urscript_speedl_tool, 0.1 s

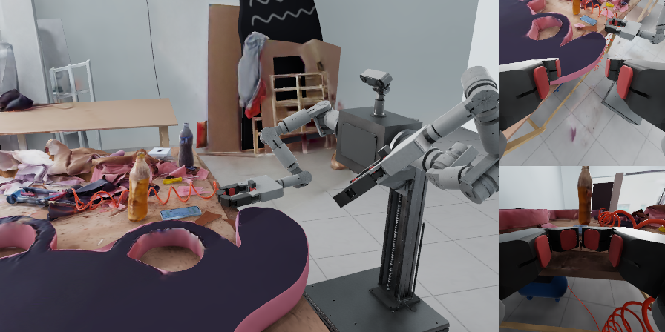R -140 798 1754, -91 7 -41, -41 1 91, 1. L 299 525 1214, -58 71 40, 57 0 82, 106. Base. Head 0 35. Camera 831, 0 34 94, 100 0 0

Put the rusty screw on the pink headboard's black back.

speedl(in_tool([0.267, -0.043, -0.017, 0.40, -0.20, -0.01]), a=5) # right
rq_move(255) # right
speedl(in_tool([0.000, 0.000, 0.000, 0.00, 0.00, 0.00]), a=5) # left
rq_move(0) # left
set_base([0.000, 0.000, 0.00])
set_head([0.00, 0.00])
